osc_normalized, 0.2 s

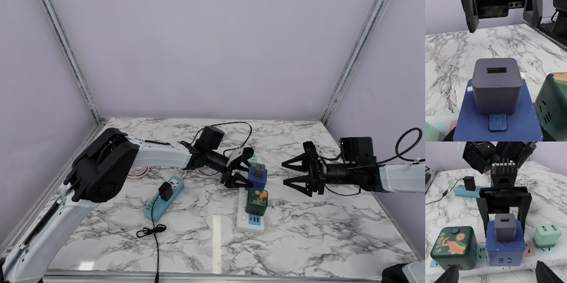R 289 -226 132, 21 94 -26, 97 -23 -4, 69. L 327 -132 67, -26 -91 -32, -96 27 1, 60. Camera -90 1 575, 76 -1 -65, 0 -100 2

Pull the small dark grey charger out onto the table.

[-0.011, 0.035, -0.007, 0.000, 0.001, 0.014, -0.50, 0.000, 0.000, 0.000, -0.005, -0.003, 0.007, 0.59]
